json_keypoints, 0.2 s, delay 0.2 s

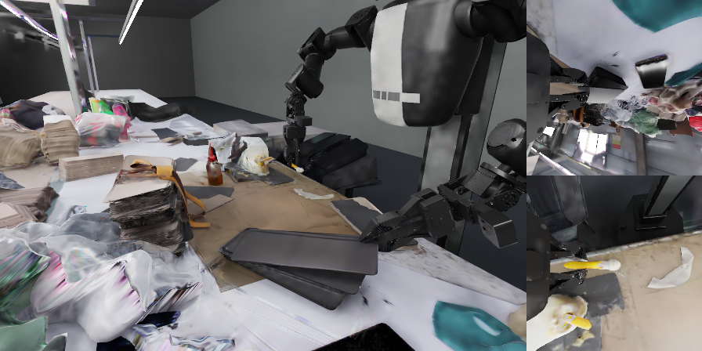R 224 -372 42, -1 0 -100, 100 -4 -1, 19. L 359 314 85, 86 -25 -44, 43 -12 90, 12. Camera 724 773 411, -29 -90 -32, -95 31 0
{"right": {"points": [225.1, -371.7, 162.4, 204.7, -370.7, 42.5, 244.1, -372.4, 42.3]}, "left": {"points": [255.7, 343.6, 137.9, 365.9, 312.0, 99.1, 352.4, 315.8, 70.6]}}

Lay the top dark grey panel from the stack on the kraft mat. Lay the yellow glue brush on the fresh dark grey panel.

{"right": {"points": [227.1, -371.3, 183.7, 217.3, -370.9, 63.7, 237.3, -371.8, 63.7]}, "left": {"points": [249.9, 347.0, 144.2, 364.0, 314.3, 124.2, 359.2, 315.5, 104.9]}}
